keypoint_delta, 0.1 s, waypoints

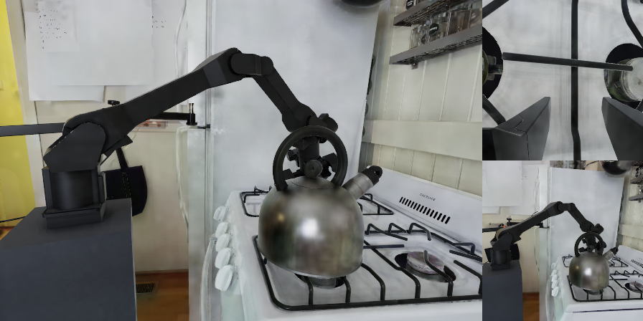R 227 202 722, 26 83 50, 93 -35 10, 35. Camera 266, 0 17 99, 100 -3 0

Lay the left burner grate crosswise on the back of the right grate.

R509521515495503499504500499
